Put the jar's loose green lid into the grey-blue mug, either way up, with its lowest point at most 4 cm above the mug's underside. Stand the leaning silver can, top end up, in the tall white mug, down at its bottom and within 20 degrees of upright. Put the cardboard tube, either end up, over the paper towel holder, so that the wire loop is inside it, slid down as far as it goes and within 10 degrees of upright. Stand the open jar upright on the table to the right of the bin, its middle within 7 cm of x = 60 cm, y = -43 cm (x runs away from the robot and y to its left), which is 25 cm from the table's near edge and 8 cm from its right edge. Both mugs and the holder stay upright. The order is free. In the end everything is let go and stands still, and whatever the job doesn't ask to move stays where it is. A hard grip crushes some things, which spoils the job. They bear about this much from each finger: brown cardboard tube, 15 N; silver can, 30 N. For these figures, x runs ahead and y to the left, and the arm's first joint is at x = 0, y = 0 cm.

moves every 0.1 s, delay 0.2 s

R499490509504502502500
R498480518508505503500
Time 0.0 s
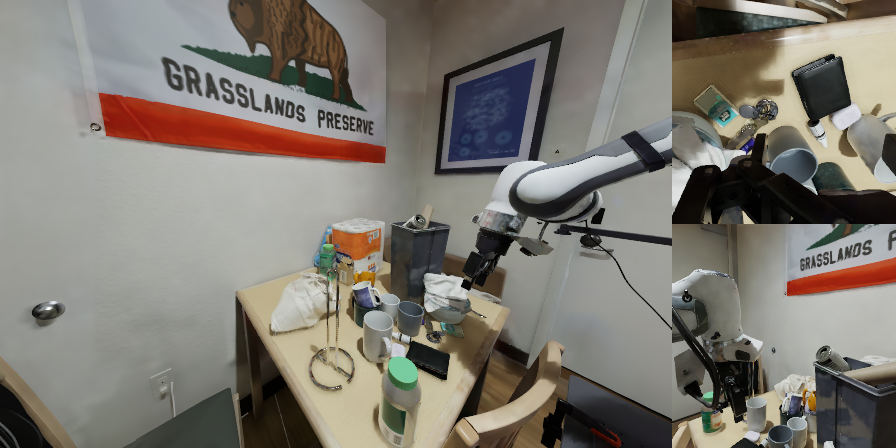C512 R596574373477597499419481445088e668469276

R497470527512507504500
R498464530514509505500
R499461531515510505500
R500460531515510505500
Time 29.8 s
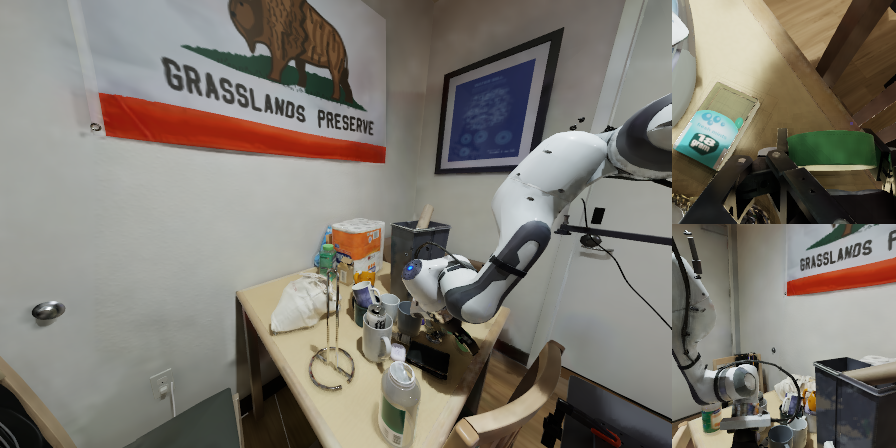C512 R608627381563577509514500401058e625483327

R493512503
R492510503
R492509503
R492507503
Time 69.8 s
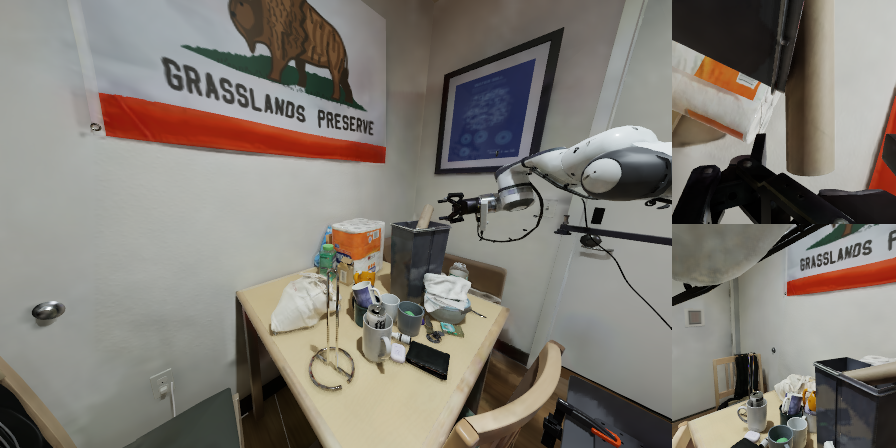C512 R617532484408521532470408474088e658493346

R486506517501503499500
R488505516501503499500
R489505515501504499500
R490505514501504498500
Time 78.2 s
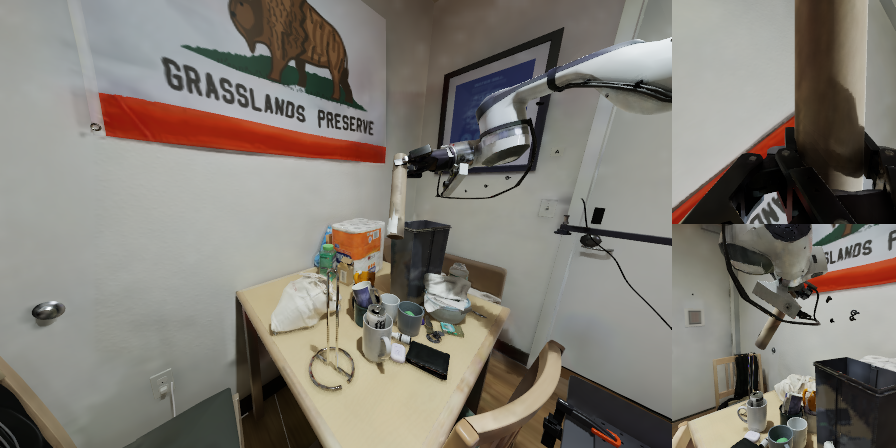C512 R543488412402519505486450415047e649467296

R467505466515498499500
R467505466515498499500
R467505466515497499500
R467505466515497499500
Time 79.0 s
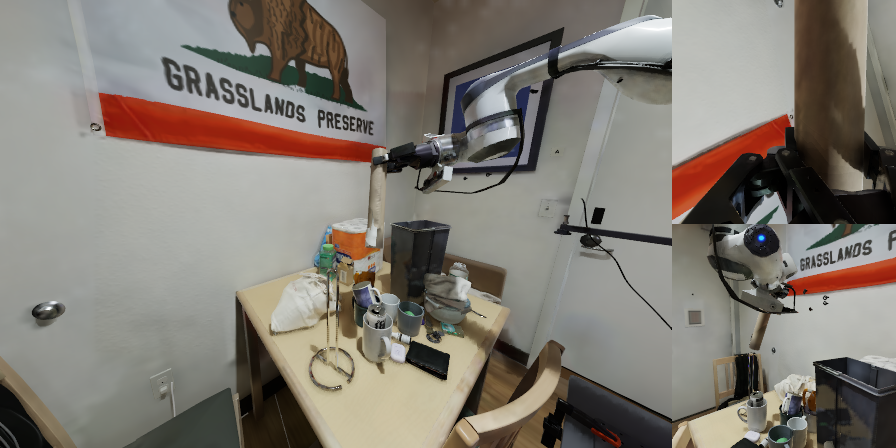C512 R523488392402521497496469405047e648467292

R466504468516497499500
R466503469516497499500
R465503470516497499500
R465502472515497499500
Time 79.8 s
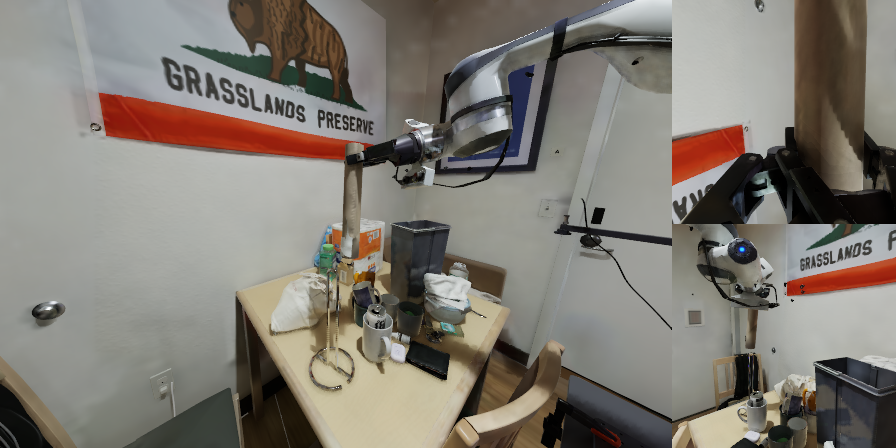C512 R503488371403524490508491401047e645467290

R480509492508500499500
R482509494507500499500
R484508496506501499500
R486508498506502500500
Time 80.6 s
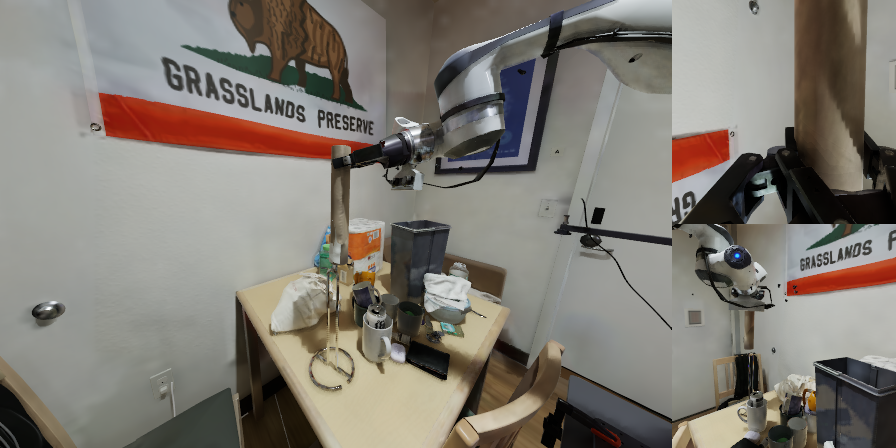C512 R496491366404526489510495401047e643467291

R490505500505502500500
R492504502505502501500
R494504503505502501500
R495503504505502501500
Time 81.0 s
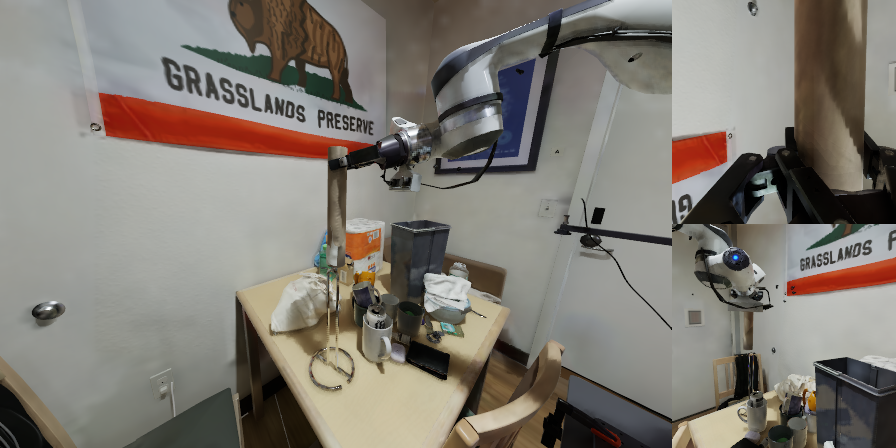C512 R494492364404526489510495401047e643467291

R496503504504502501500
R496503503504502501500
R496502502503502501500
R497501501
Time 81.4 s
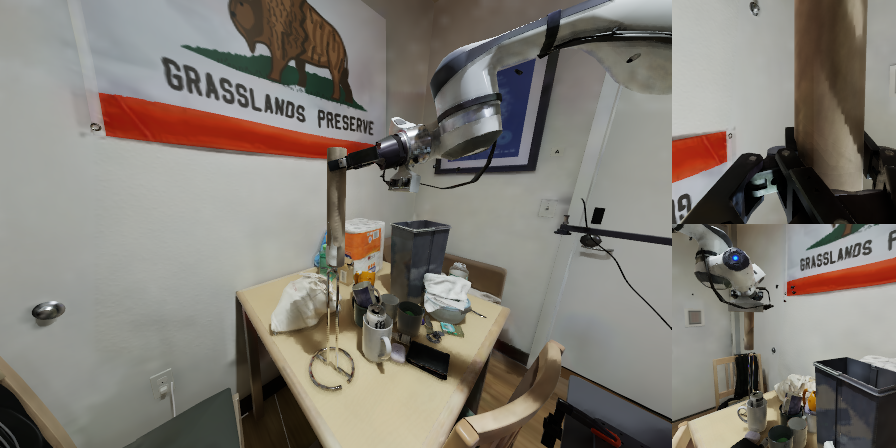C512 R494492365404527491509498400047e642467291

hold
hold
hold
hold
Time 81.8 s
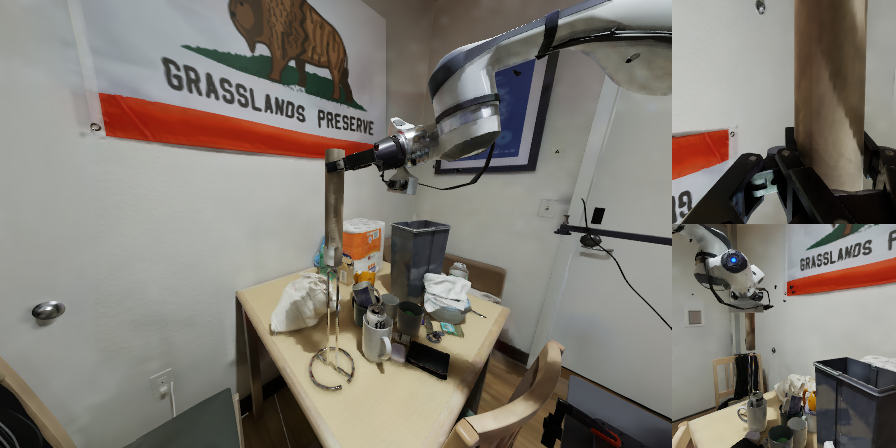C512 R493493365404526492508500400047e642468292

hold
R500503500
R500507500
R500510500
R500513499
R501515498
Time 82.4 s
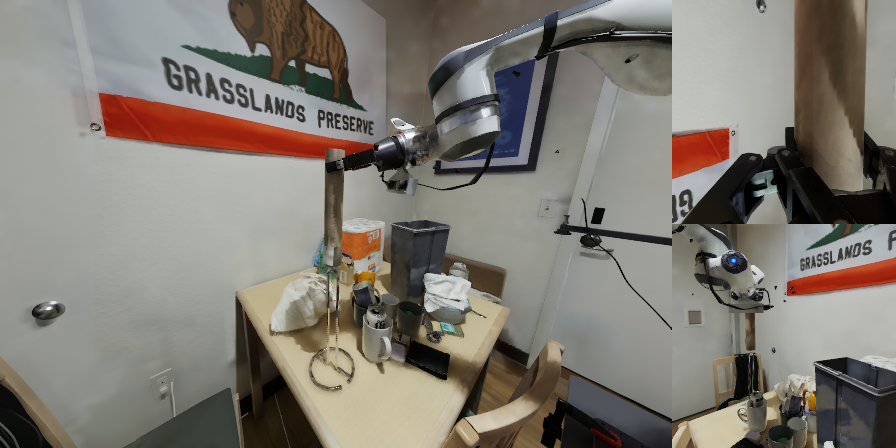C512 R493493365404526492508499400047e642468292

R502516497
R502517497
R503517496
R503513496
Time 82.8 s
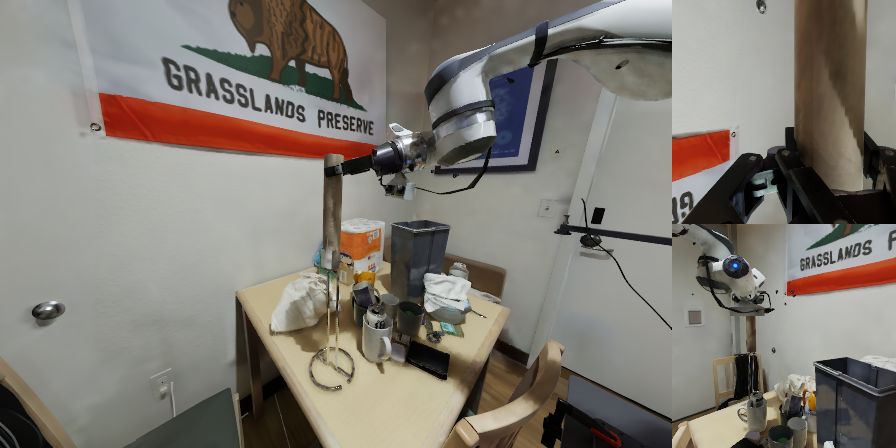C512 R492496366404525492508499400047e641468293

R504513496
R504513496
R504512496
R504513496
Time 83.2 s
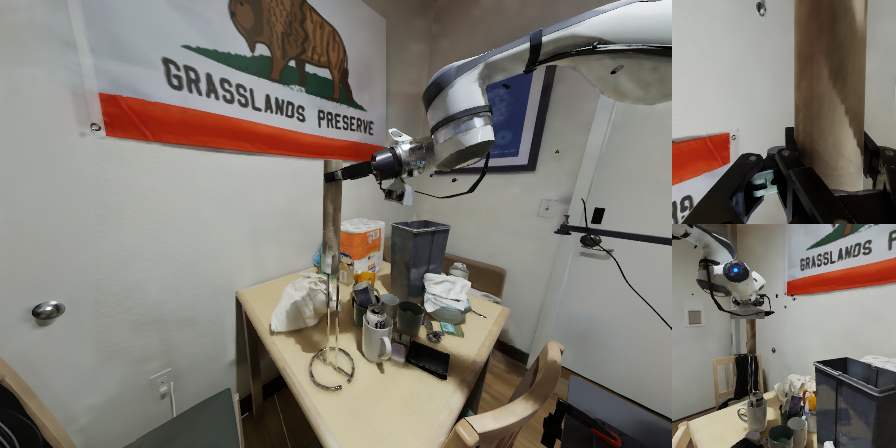C512 R492499366404525492508499400047e641468293

R503513496
R503512496
R503510496
R504508496
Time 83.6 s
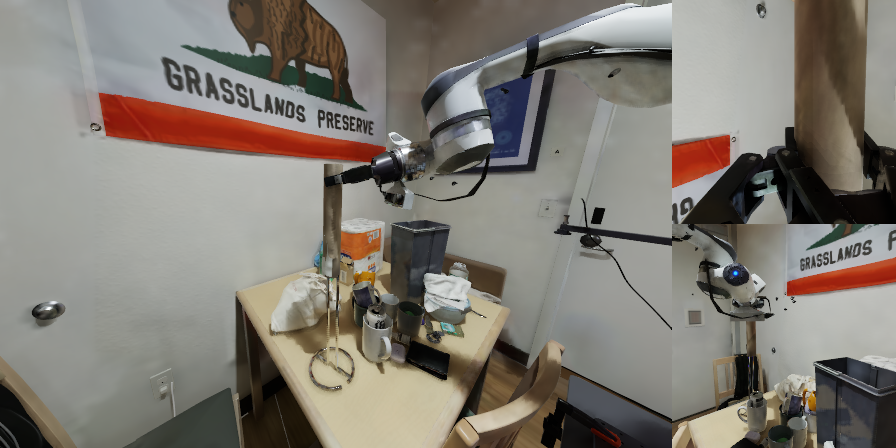C512 R492501366404525492508499400047e640468293

R504507496
R504507496
R504507496
R504507496
R504507496
R504507497
R504507497
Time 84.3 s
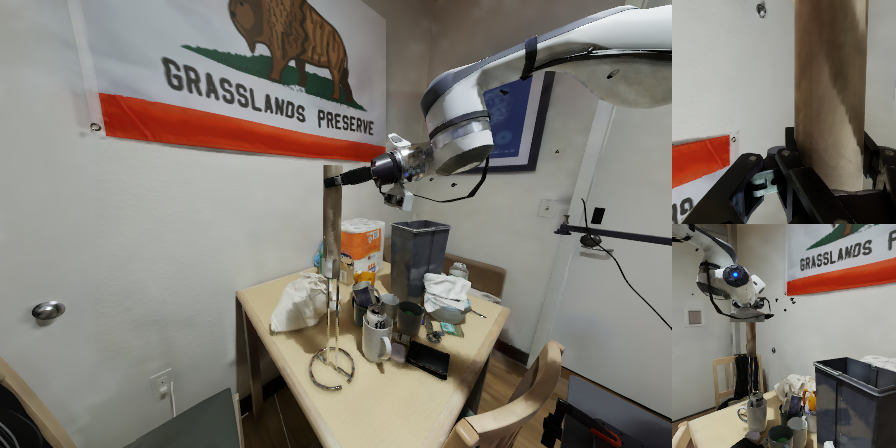C512 R492501365403525492508500400047e640468293

R504507497
R503507498
R502507499
R501507500
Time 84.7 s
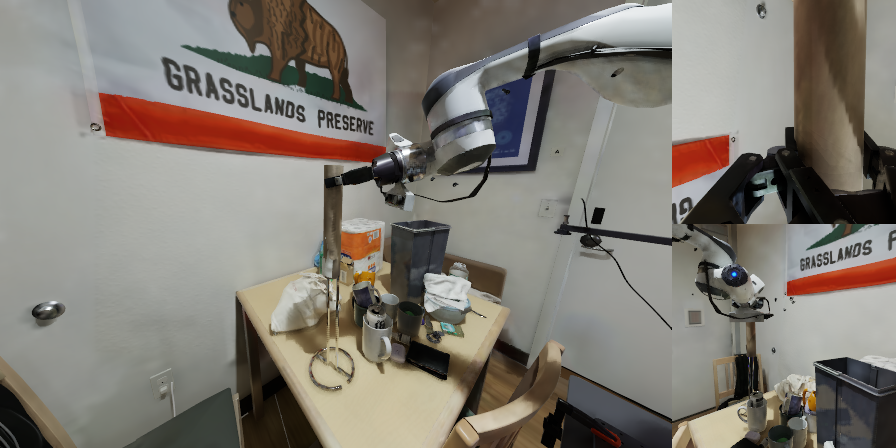C512 R492501365403525492508500400047e641468293

R500505500
R499494502
R497487503
R497486503
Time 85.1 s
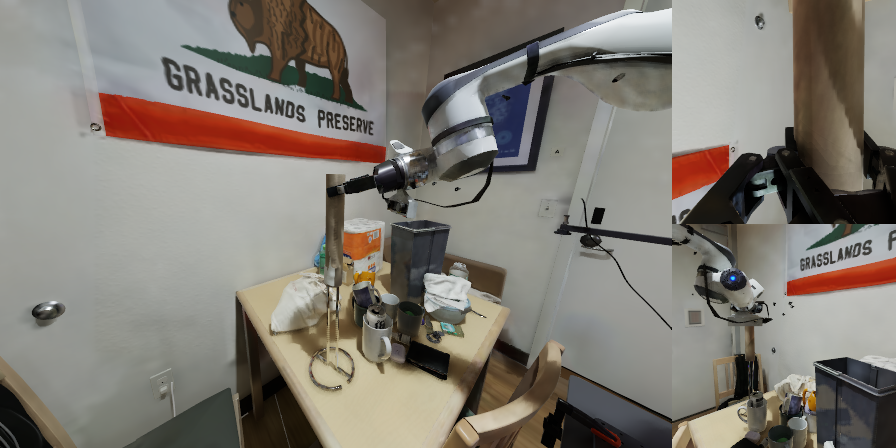C512 R494506364404528492508499400047e641468292

R497487503
R498491502
R498496501
hold
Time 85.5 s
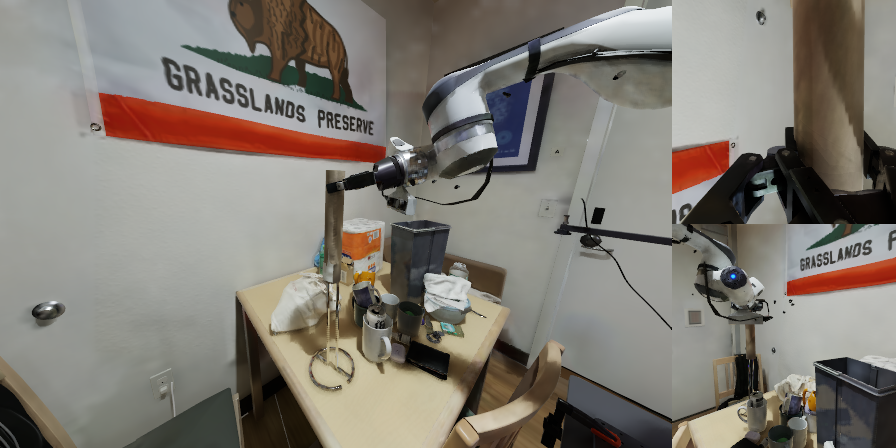C512 R493503365404526492508500400047e641468292

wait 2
R499510501
R499519501
R499527501
R500533500
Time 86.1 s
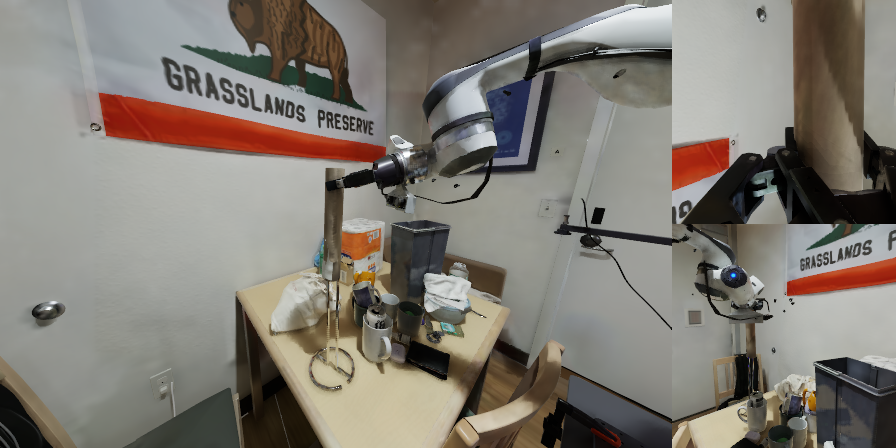C512 R493503365404526492508500400047e641468293

R501535499
R502535499500500499500
R502534499
R502533499
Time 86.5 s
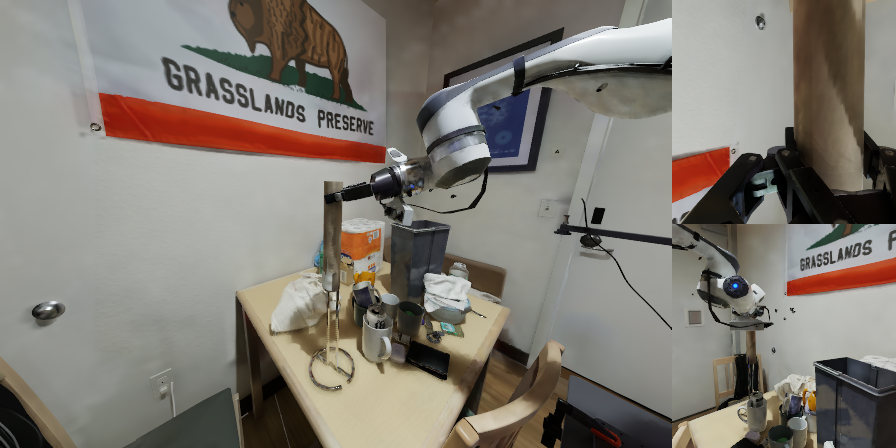C512 R492511365404526492508499400047e639468295

R502533499
R502535499
R502537499
R502538499
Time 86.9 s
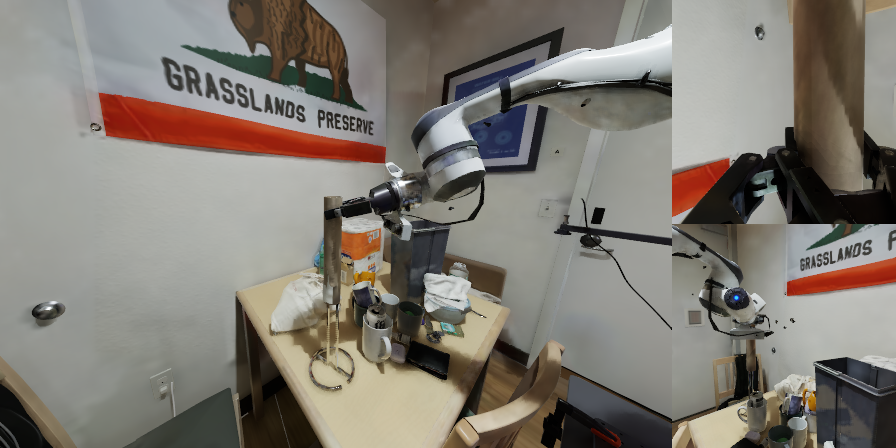C512 R492522365404527492508498400047e637469297

R502540499
R502540499
R502541499
R502541498
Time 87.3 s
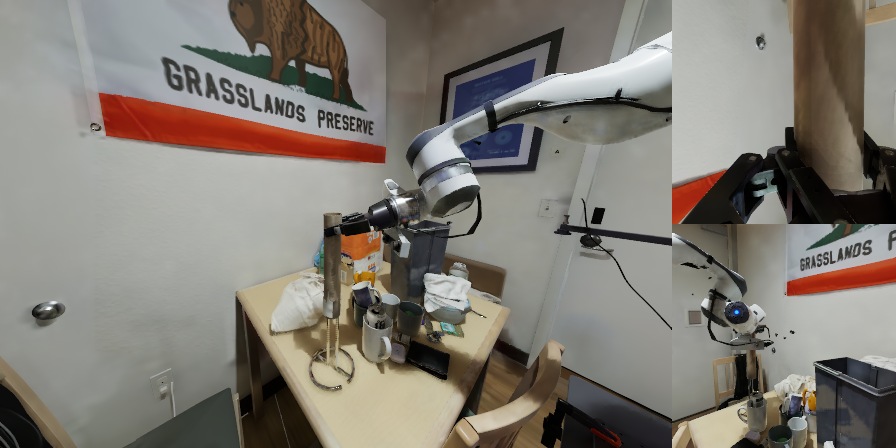C512 R492533365404528492508498400047e635470301

R502540498
R502540497
R502539497
R502538497
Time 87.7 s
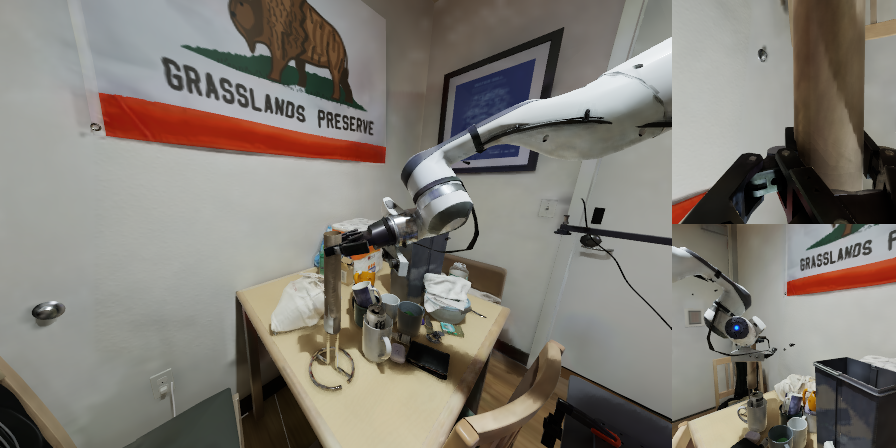C512 R492545366405529493507499400047e632472305

R502537497
R501535497500498503500
R501526497500499503500
R501521497500499503500
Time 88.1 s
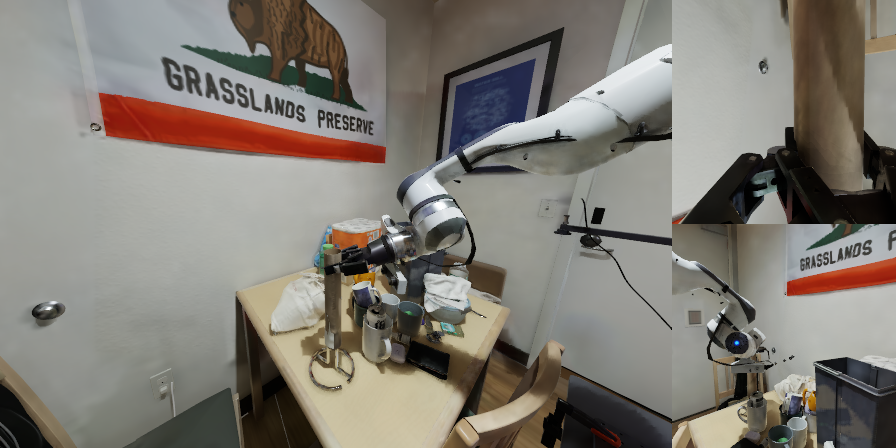C512 R492556366405529493507499400047e629473308

R501516497
R501514497
R501512497
R501509497
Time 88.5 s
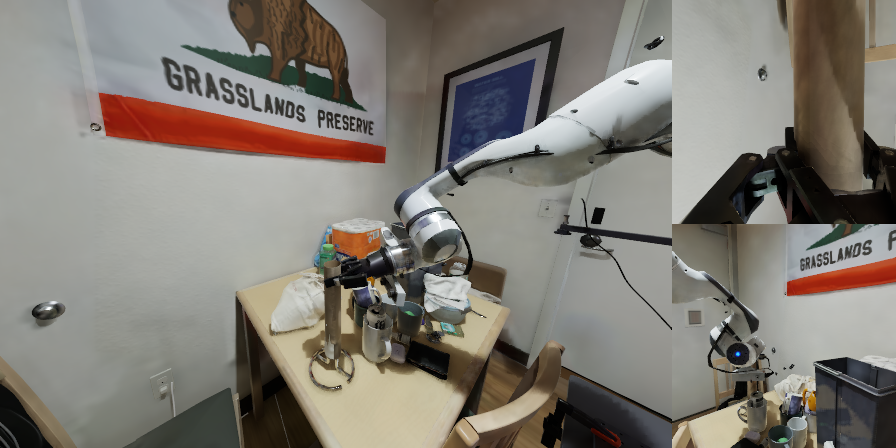C512 R492564366405529492508499400047e626475312

R501507497
R501506497
R501504497
R501504498
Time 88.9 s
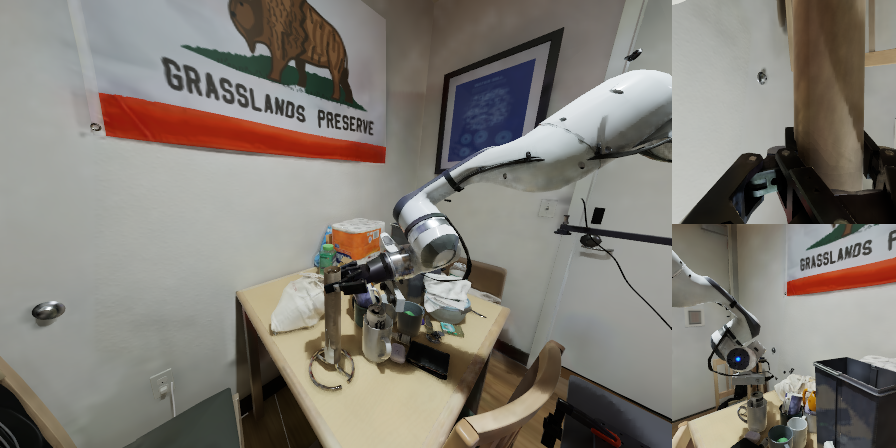C512 R492567365405529492508499400047e625476314

R502504498
R501502498
R501501497
R501499497
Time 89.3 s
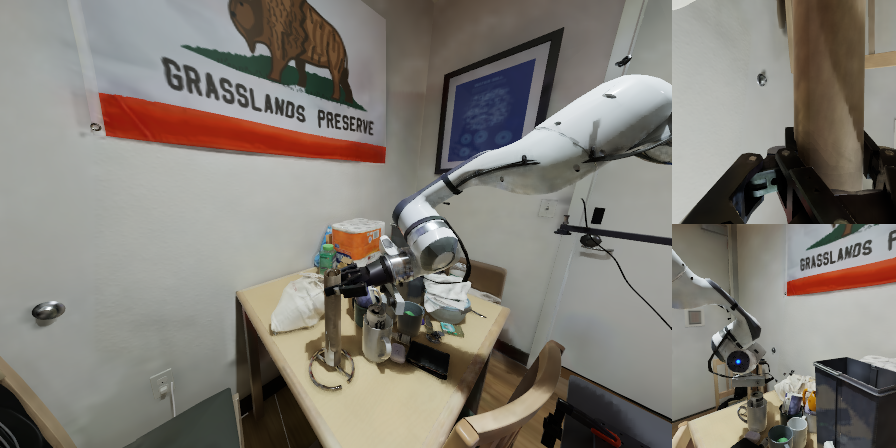C512 R492569366405529492508499400047e625477314

R501498497
R501497498500499503529
R501497498500500503529
R502498498500500502526
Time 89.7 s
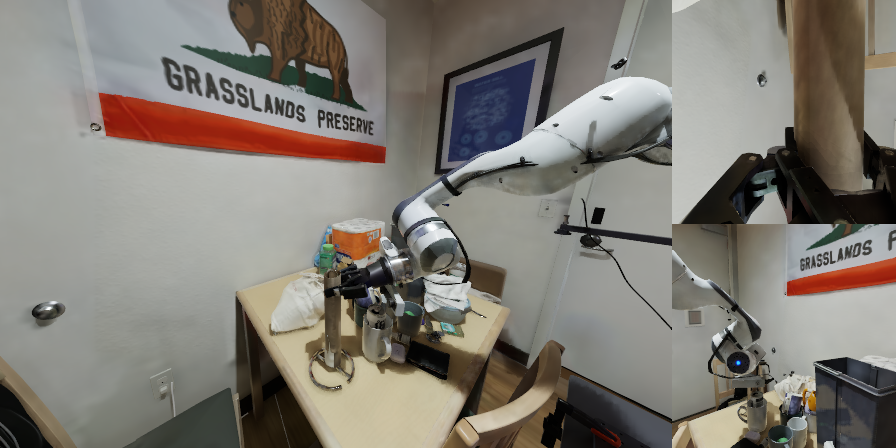C512 R492570365405529492508499400049e624477315

R502500498500500501517
R502500498500500500507
R502499499
R501499499
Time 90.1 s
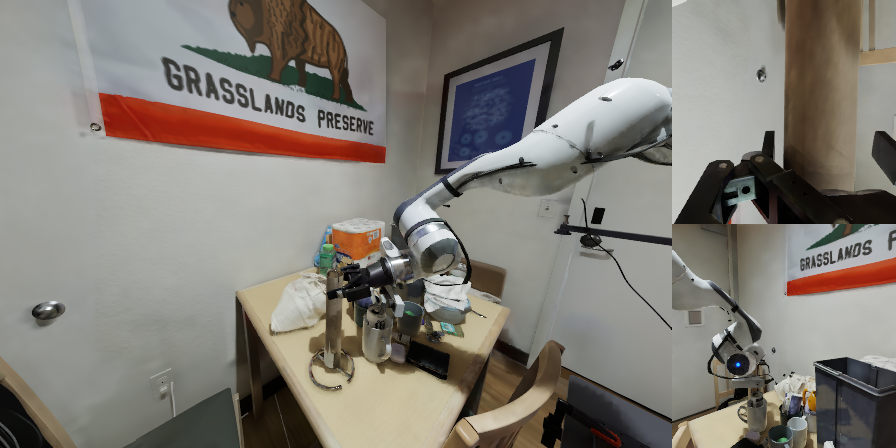C512 R492569365404527492508499400076e625477315

R501498499
R501498499
R501498499
R501498499
R501499499
hold
R511493500
R520487501
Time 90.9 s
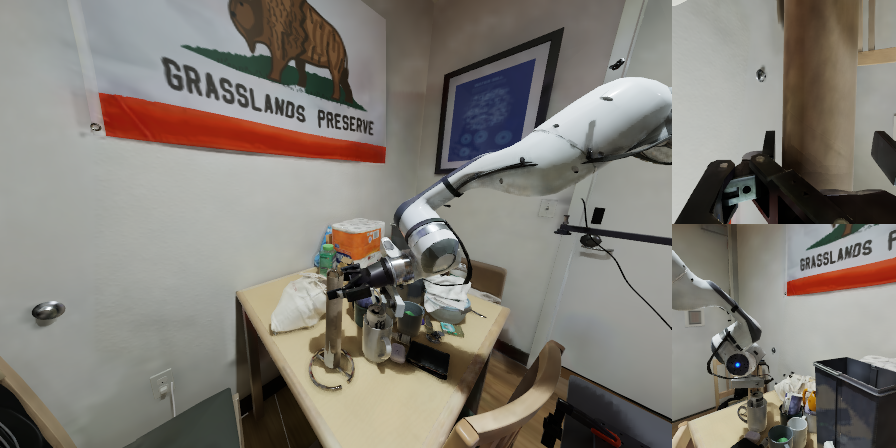C512 R492569365404527492508499400075e625477314

R529481502
R536476502
R540475501
R541474500497498500500
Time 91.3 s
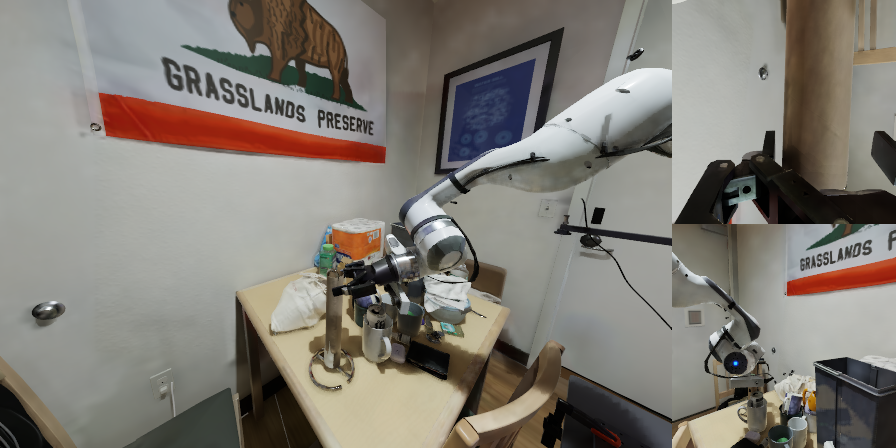C512 R498565366404527494507501400075e629474311

R538477499497498499500
R535479498497498499500
R524487497497499499500
R515493496497499499500
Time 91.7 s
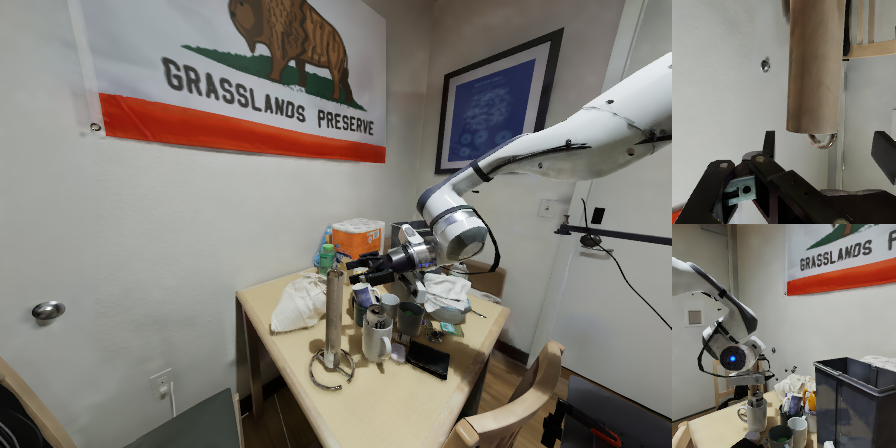C512 R507559367404526493507501400075e635471305

R507498496497498498500
R503501497497498498500
R501501499497498499500
R501501500497499499500
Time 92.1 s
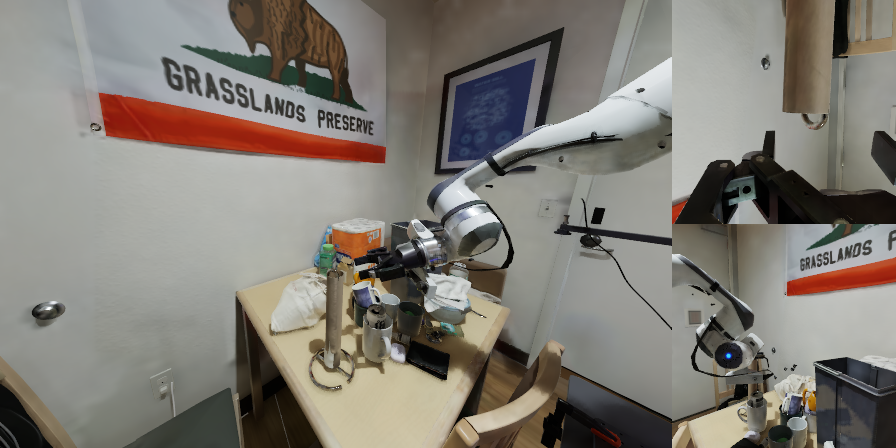C512 R511556367404526494507501400075e638469301

hold
hold
hold
hold
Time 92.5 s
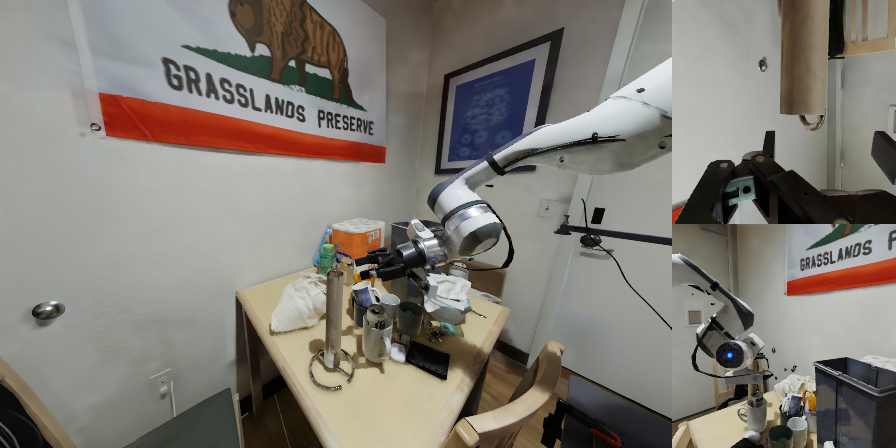C512 R512556366404527492508498400075e638469301

R498500500
R498500500
R498500501
R498500501
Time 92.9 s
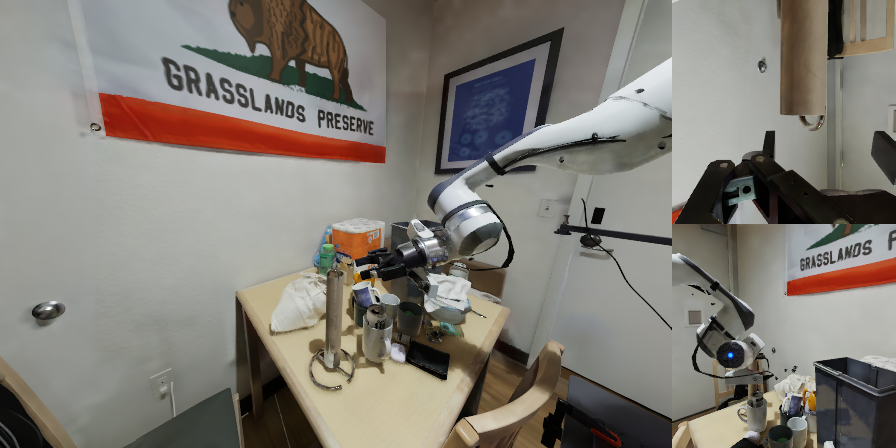C512 R512556366404527492508498400075e638469301

R499500502
R499500502
R499500502
R499500501
R498500501
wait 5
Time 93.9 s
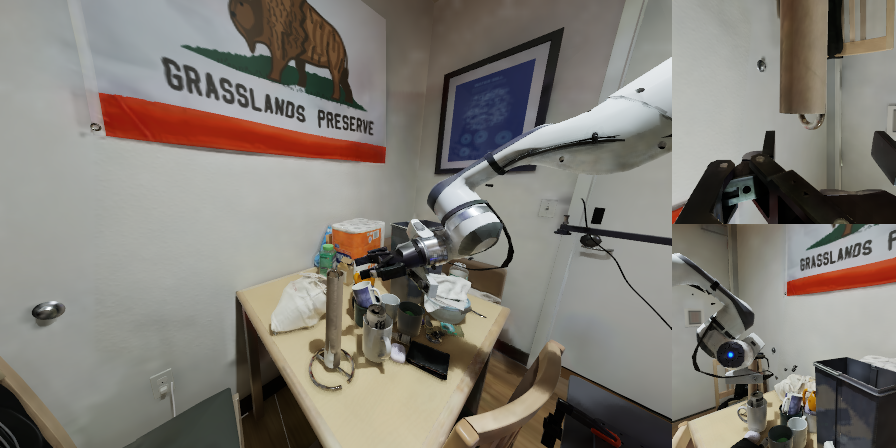C512 R512556366404527492508498400075e638469301

hold
hold
hold
hold
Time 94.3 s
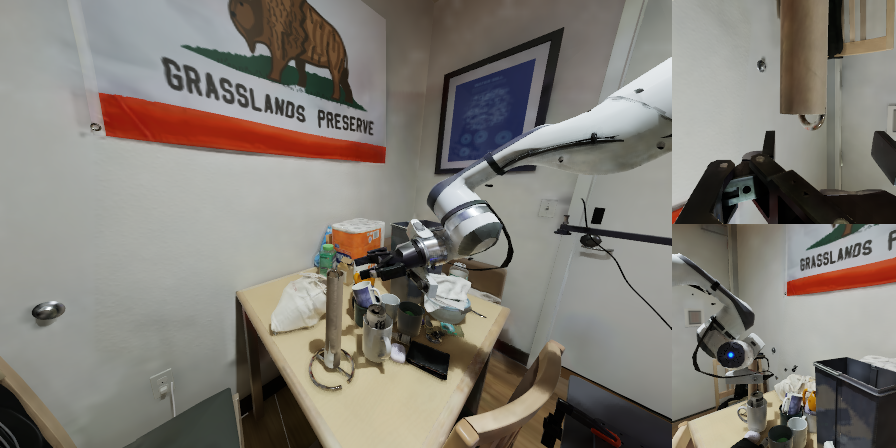C512 R512556366404527492508498400075e638469301

done
